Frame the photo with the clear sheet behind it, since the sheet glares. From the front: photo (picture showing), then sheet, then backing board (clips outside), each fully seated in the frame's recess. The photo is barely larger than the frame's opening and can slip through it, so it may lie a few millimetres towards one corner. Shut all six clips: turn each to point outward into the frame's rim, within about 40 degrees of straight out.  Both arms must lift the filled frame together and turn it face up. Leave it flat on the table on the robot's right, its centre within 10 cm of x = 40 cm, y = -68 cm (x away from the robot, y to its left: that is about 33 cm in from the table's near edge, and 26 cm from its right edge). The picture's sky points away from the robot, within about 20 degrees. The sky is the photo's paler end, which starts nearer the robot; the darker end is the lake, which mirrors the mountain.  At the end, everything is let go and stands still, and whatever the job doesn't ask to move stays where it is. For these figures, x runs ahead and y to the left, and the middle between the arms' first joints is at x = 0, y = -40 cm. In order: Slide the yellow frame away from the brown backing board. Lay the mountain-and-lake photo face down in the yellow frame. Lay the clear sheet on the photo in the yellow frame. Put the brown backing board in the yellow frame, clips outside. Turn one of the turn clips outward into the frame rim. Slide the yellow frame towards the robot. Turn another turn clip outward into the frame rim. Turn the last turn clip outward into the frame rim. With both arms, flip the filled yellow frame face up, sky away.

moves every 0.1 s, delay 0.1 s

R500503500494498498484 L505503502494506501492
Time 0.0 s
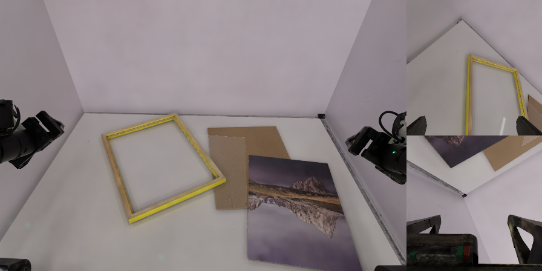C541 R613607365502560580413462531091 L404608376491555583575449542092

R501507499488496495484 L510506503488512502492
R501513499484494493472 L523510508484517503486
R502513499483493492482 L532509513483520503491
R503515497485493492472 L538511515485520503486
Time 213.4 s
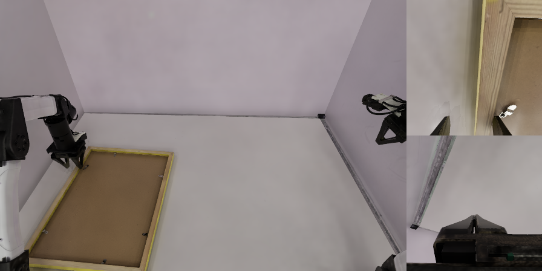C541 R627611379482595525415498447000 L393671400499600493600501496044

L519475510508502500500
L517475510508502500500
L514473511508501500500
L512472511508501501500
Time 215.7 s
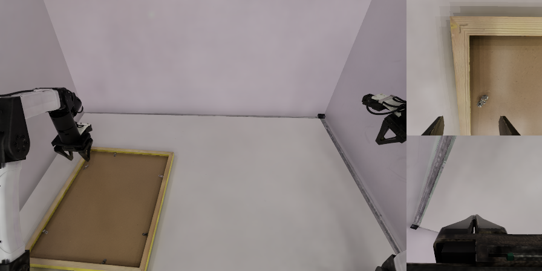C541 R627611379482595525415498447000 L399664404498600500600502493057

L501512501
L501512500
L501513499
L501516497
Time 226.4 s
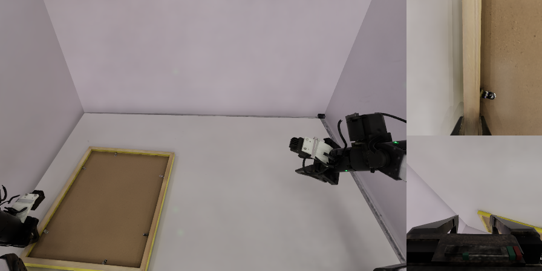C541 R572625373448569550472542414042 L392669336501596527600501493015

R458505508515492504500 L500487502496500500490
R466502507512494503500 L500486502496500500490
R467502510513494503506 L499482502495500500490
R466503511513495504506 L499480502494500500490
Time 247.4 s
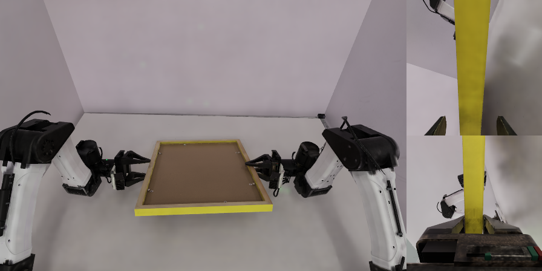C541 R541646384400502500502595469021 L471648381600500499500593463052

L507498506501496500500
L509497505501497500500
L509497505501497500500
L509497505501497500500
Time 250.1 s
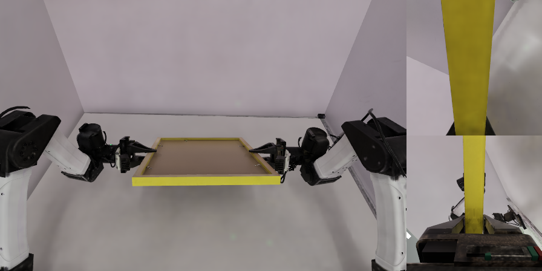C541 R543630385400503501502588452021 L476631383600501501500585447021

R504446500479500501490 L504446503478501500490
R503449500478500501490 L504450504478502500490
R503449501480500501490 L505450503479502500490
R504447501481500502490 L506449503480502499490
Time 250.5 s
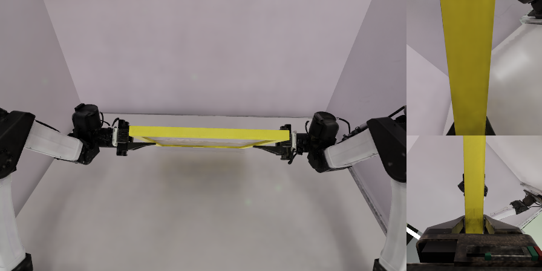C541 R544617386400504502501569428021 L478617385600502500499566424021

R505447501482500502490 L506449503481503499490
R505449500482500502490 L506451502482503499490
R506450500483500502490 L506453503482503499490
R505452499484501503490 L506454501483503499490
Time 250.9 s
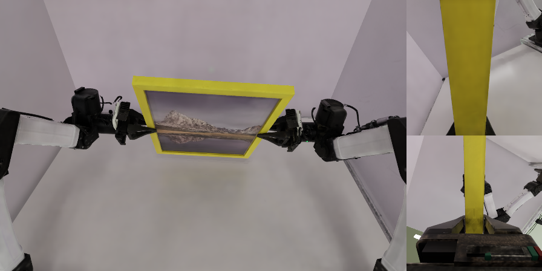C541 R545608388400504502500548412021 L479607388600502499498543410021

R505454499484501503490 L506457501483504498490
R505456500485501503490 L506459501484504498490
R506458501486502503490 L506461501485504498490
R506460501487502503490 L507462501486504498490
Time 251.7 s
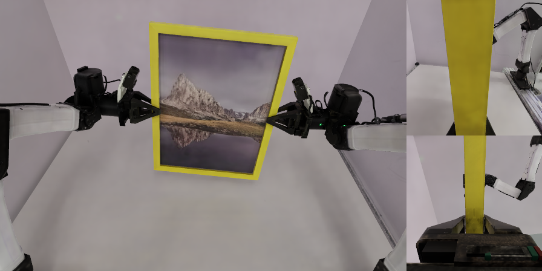C541 R550597390400502502497488401021 L483595391600503496497483401021

R508482503486504502490 L509486506485505499490
R508486503486504502490 L509490506485505499490
R508490502486504502490 L509494505486505499490
R508494502486504503490 L508497504485504499490
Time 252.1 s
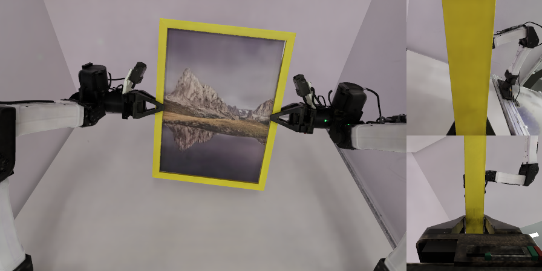C541 R552597390400502503496462408021 L486594394600503494496457410021

R508500501485504503490 L509503504485504498490
R508504501486505503490 L509508505485504498490
R508508503486505503490 L509511506486504498490
R508511504487505503490 L508514505487504498490
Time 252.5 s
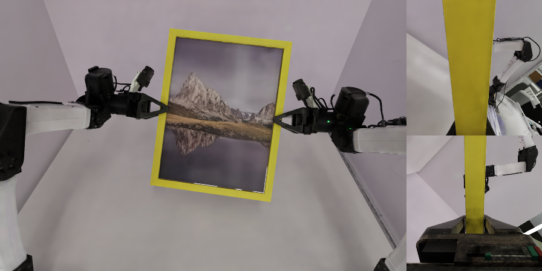C541 R555601390400501505496436423021 L488599395600503492496433426021

R507515505487504503490 L507518505487503499490
R507519506487504503490 L507522505487503499490
R506524505487504503490 L506527504486502499490
R506528505486504503490 L506531504486502499490
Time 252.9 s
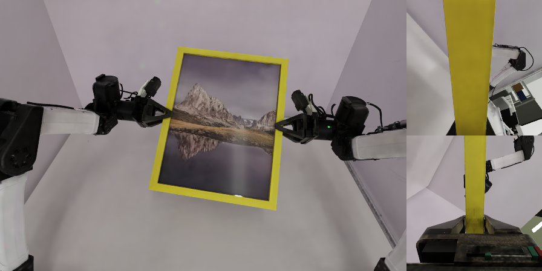C541 R556607390400500506496420440021 L490605397599503490497417444021

R506533504486504503490 L505536502486502499490
R506537505486504503490 L505538502486501499490
R505539504487504503490 L504540501487501499490
R505540504488504503490 L504541501488501499490
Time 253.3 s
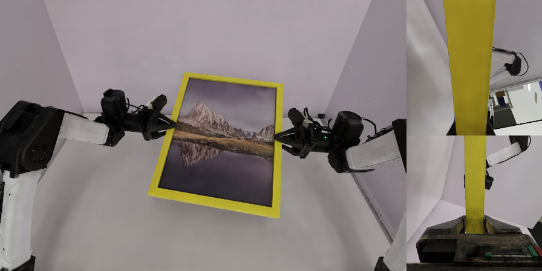C541 R558622390400500508498405468021 L492620398599502488499404472021

R504529504494504502490 L503529501494500498490
R503529504496503502490 L502529500496500498490
R502529504497503502490 L501529500497500497490
R502530504498503502490 L501530499498500497490
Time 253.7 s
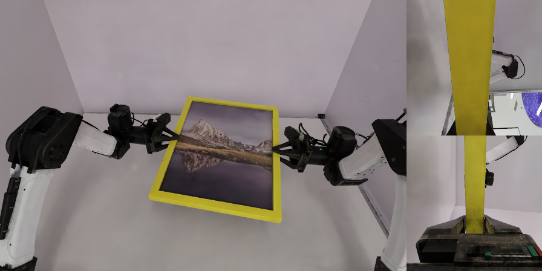C541 R559635389400499509500401490021 L494633398599502487501400495021

R502530503500503501490 L501530499500500497490
R502522503505503501490 L501521498504500497490
R503514504509503500490 L501513499509500496490
R502511504511503500490 L501509500511500496490
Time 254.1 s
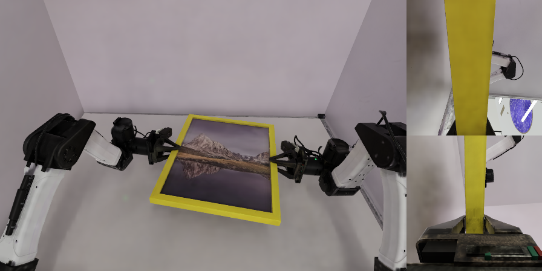C541 R559646388401499510502400505021 L494645398599502487503401510021

R503508505512503499490 L501507500512500496490
R503506505513503499490 L501504501513500496490
R502504506514503499490 L501502502514500495490
R502505506514503499490 L501503502514500495490
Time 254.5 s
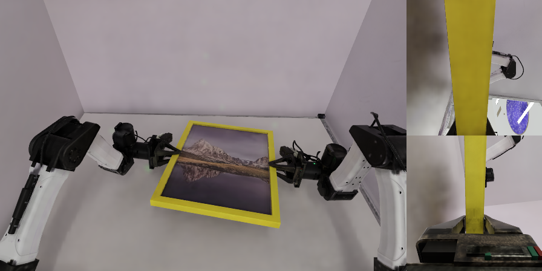C541 R560651388401499510502400509021 L494649397599502487504401514021

R502506506514503499490 L500503502514500495490
R502504507514503500490 L500502501514500496490
R502500507515503500490 L501498501515500496490
R502497508515503499490 L501495502515500496490
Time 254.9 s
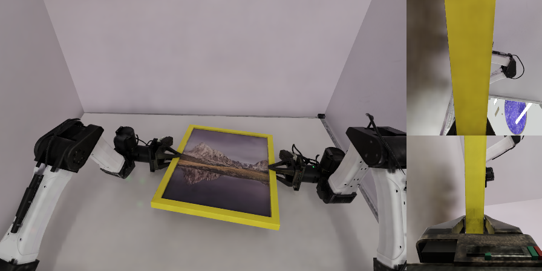C541 R560654387401499511502401512021 L494653397599502487504401516021

R502495508516503499490 L501493502516500495490
R502495508516503499490 L500493502516500495490
R501495508516503499490 L501493502516500495490
R501495508516502499490 L501493501516500495490
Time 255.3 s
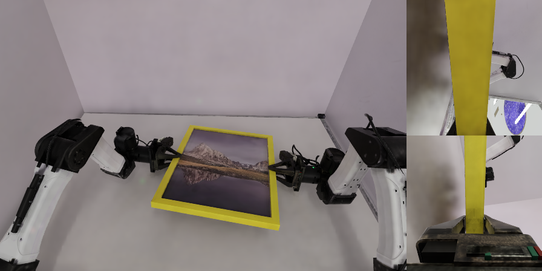C541 R560654387401499511502401512021 L494653397599501487504401517021

R501494508516502499490 L501492501516500496490
R501493507515502499490 L500491500515500496490
R501493506512502499490 L499491499512500497490
R500494504509502500490 L499492498509501497490
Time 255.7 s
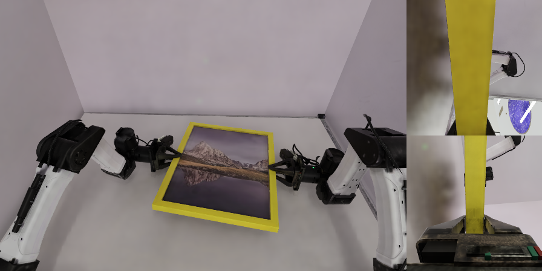C541 R560654388401499511502400504021 L494653398599501488502400510021

R500496503505501500490 L499494498506501498490
R500497503503501500490 L500495498504501499490
R500498502 L500497497
R500499502 L500498497
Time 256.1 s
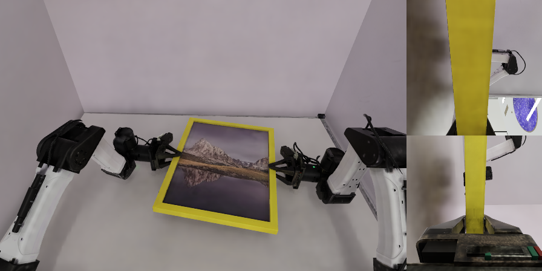C541 R560653389401498511501400498021 L494652399599500489500400504021

R500499502 L499498498
R500499502 L499498498
L500498497
L500498497
L500498497
L499498498
L499499498
L500499498
L500498497
L500499497
L499499498
L499499498
R500501501499501497514 L500500498500501501490
R500503501499501494511 L500501498500501502490
R499508501497501490518 L500503498500501504490
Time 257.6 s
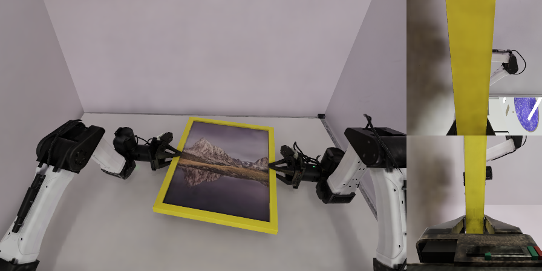C541 R561653391401499514501400497026 L494652399599500489500400502021

R497512491496496486508 L499502499499501506490
R495519485495493484513 L499504498498501508490
R494526481493491482508 L499508497497501509490
R492532475490490481505 L499512496496501509490
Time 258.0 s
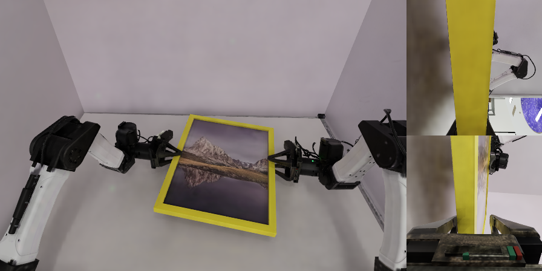C541 R562654397403510523489401496041 L495651400599504489504400498021

R490534470489489481500 L499513496496501509490
R490530467489489483500 L499511496496501509490
R491523468491489486500 L499506497497502508490
R494509471493490494500 L500501499498502505490
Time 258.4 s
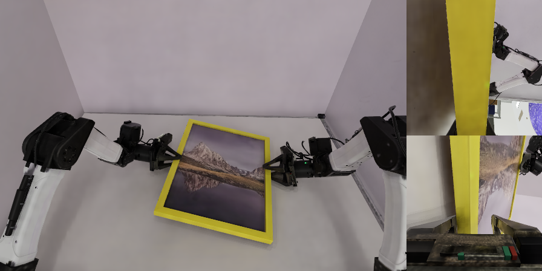C541 R563667397410537521462407503046 L494656399598514490514401499021

R496499473495490499500 L500497499498502503490
R503499472494491502500 L500501498496501502490
R510499471493492504500 L500502498494501501490
R514498469492493505500 L500503498493501501490
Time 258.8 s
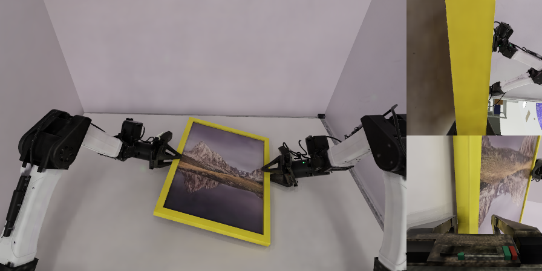C541 R563668396412544519455411500046 L494655399598518490517402495021

R520498469492494506500 L500503498494501501490
R521493469491495506500 L500501499495501500490
R519488469492494507500 L500500498496501499490
R519477467495495502500 L500501498496501499490
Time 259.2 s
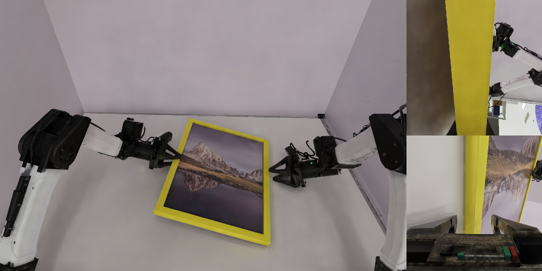C541 R570668395413545519454411500046 L494656399598519490519402498021

R520466466498496498500 L500501498497502499490
R517459467501496496500 L500501498497501499490
R514453464502496496500 L500501497497502499490
R512457458501496497500 L500502496497502499490
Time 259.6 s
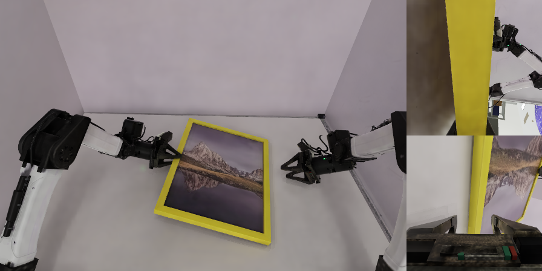C541 R580661394419554523443418497046 L494655399598519490519402498021

R513463453498496497500 L500502496498502499490
R505476455495495501500 L500502497
R504476455495495501500 L500503496
R503475453495495501500 L500503497
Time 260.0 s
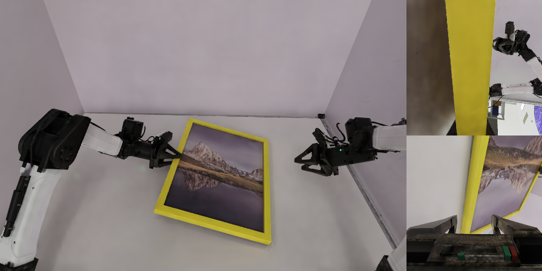C541 R588648391428563530433426492046 L494655400598519490519402499021

R506468450497495499500 L500503497
R501473456497495502500 L500503497
R499473455496495502500 L499502496
R499476454495495501500 L499502497
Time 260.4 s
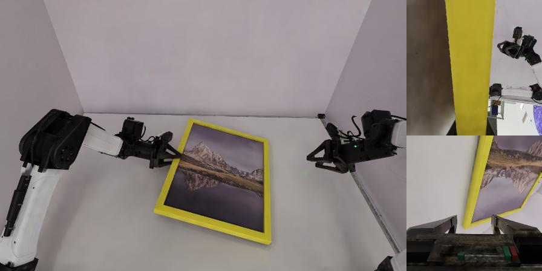C541 R594639385436569534425435490046 L494655400598518489518402499021

R502471452496495499500 L499502497
R498473459497495502500 L500502497
R496470462498494501500 L500501498
R495473465497494500500
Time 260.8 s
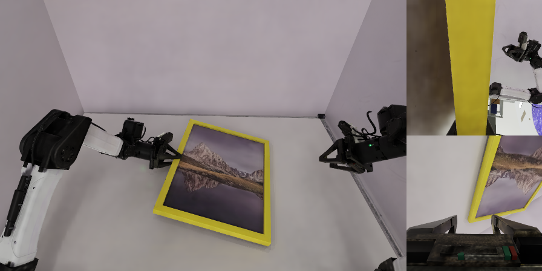C541 R600631378445575537418444491046 L494656399598518488518402500021

R495474465497494500500
R494474466498495500500
R490481470497494503500
R488486472496494503500
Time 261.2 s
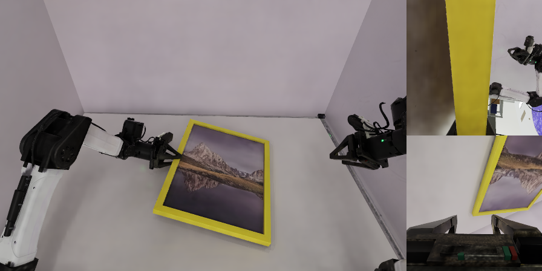C541 R604623374454579540412453491046 L494656399598518488518402500021

R487489476496494504500
R486489477496494504500
R484488478497494504500
R483488479498493504500
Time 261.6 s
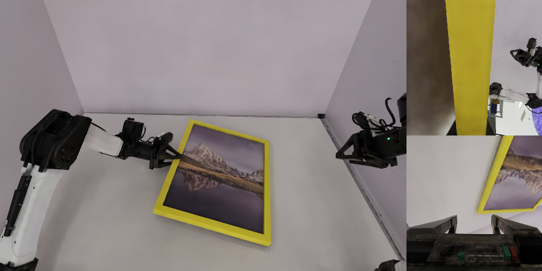C541 R606620372460582541409460492046 L494656399598518488518402500021

R483489480497493504500
R481490480497493504500
R480492481496493506500
R479496481496492508500
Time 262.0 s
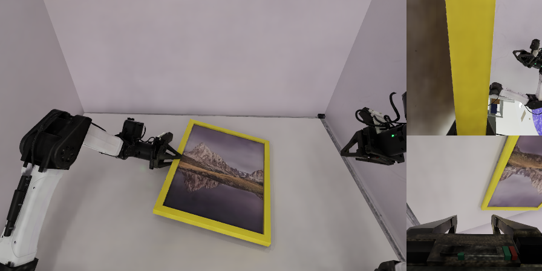C541 R608616371466583544406466492046 L494656399598518488518402500021

R479498482495493509500
R478500483495492510500
R477500484495492510500
R477499484495492511500
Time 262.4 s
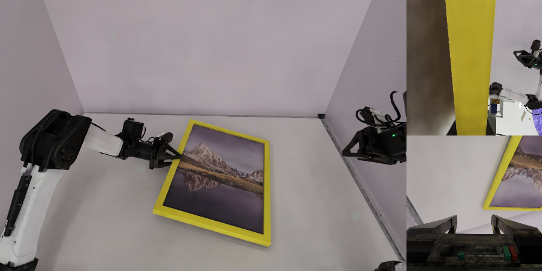C541 R608616370468584543405468493046 L494656399598518488518402500021

R478499485496492511500
R480497488497493510500
R483496492499494509500
R487496496500496508500
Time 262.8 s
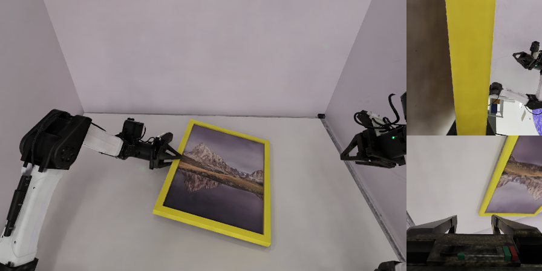C541 R606617367464585538407464491046 L494656399598518488518402499021

R490496499501497506500
R494497501501499504500
R497498502
R499500502
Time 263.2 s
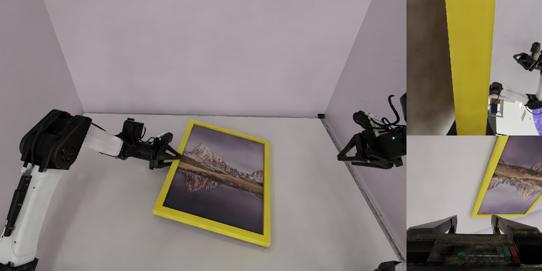C541 R602616366458583537409459488046 L494656399598518488518402499021

R500500502
hold
R501500502
R502500502
R502500501
R502500501
R502501501
hold
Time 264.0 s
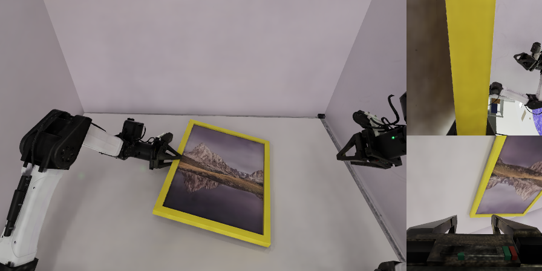C541 R602616366457582537410459488046 L494656399598518488518402499021

hold
hold
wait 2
L510500499499499500490
R501502499 L521500498
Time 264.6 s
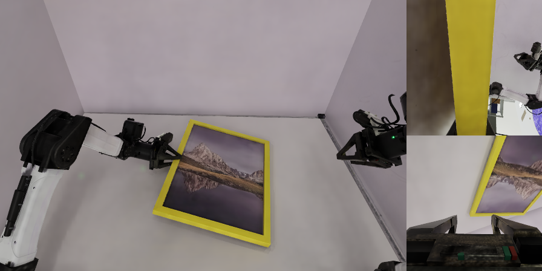C541 R602615366457582538410459488046 L494656399598518488518402500021

L535501497500497500490
L547502497501496500490
L549504500503495500490
L549505505505493500490
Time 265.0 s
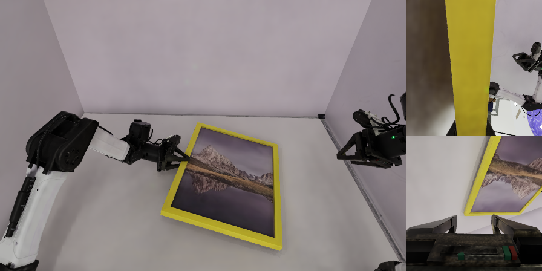C541 R602615366458582538410459488046 L503655395597516485517402504021

L547504512505490501490
L545502518505488501490
L549500521505487501490
L551501521504486501490
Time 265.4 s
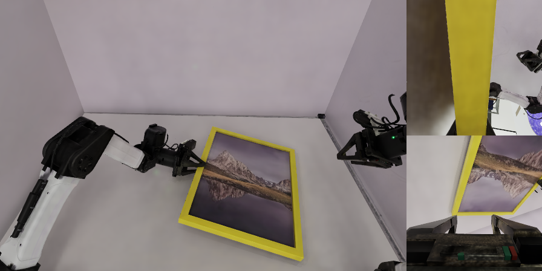C541 R602616366458582538409459488046 L514656390597516483517401503021

L549501521504486501490
L549502521504485501490
L550502521504485501490
L540502523504485501490
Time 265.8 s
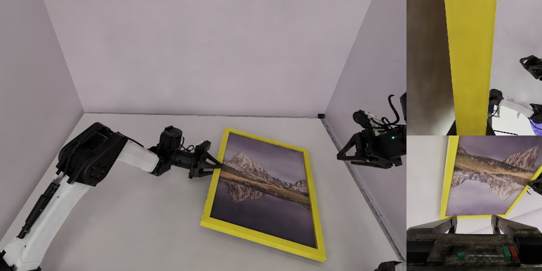C541 R602616366458582538409459488046 L530656389597516484517401502021

L537501523503484501490
L534501522503484502490
L526502524503485502514
L518504525503486503508
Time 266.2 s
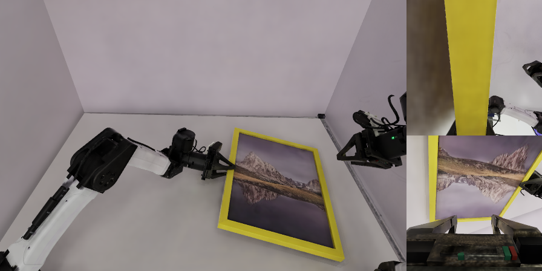C541 R602616366458582538409459488046 L540656388598516486517401502021

L510507525503486506520
L507507527507487507510
L509506527510488511513
L509507528514489514505
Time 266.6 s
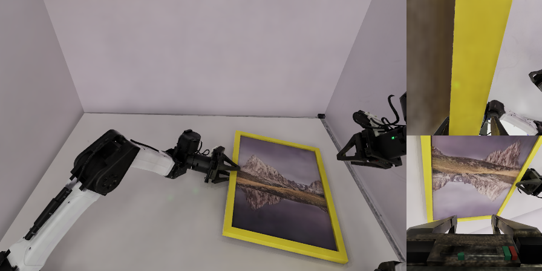C541 R602616366458582538409459488046 L542660387596522486524404511041

L509510528516489516500
L508513526517490517500
L506516525517491514500
L504518524517492512500
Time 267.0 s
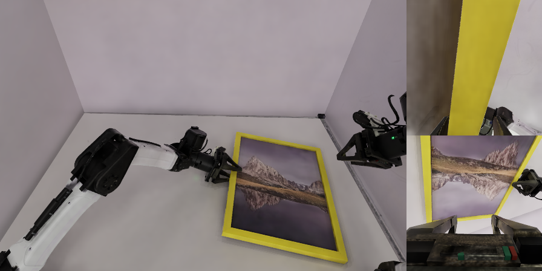C541 R602616366458582538409459488046 L542664389593535487537408512045

L502515523517493508500
L500513523516493506500
L496508523516493504500
L492503524516493502500
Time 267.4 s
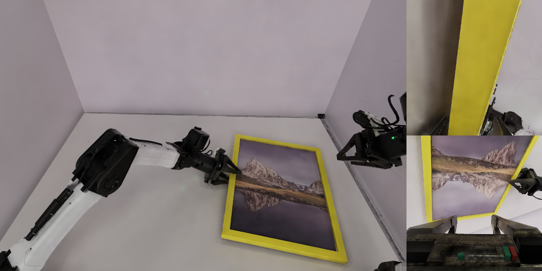C541 R602616366458582538409459488046 L541668389590542487543411511045

L487502524515493502500
L483502522515494502500
L476499523513493503500
L470497525512493503500
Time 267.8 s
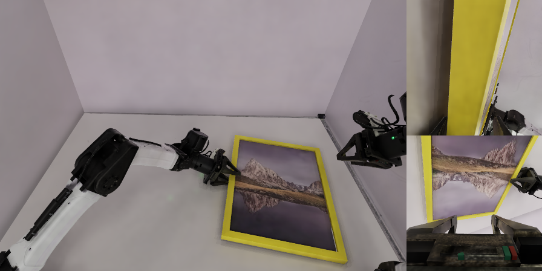C541 R602616366458582538409459488046 L540668388590541487542410508045

L462484527512492504500
L457472528512492503500
L456453528513492503500
L460438528515493502500
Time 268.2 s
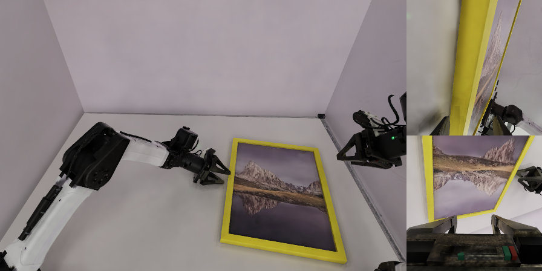C541 R602616366458582538409459488046 L530665388590542487543410511045

L468431524515495502500
L472432519514495504500
L479460516511495505500
L486483516510495506500
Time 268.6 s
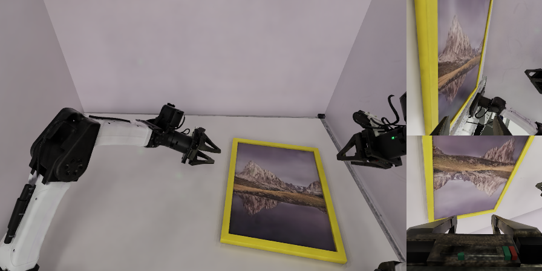C541 R602616366458582538409459488046 L522643391592539490540409507045

L491498519511495506500
L493504520511494506500
L494502522512494505500
L495501524513494504500
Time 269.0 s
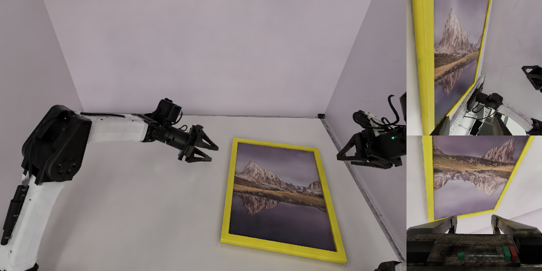C541 R602616366458582538409459488046 L521640389591540488541409509045

L496500523513494504500
L496503521511494504500
L497507515507494504500
L498509510504495504500
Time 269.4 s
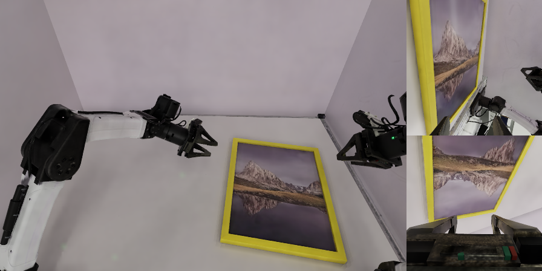C541 R602616366458582538409459488046 L520638393591541493541409502045

L499508506502496503500
L499506504501497502500
L500504501
L500503500
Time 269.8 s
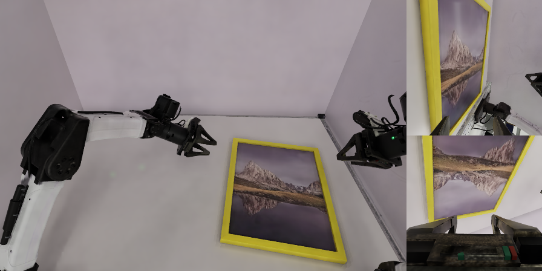C541 R602616366458582538409459488046 L519640396590544498544410500045

L501502498
L501502498
L501502498
L500502497
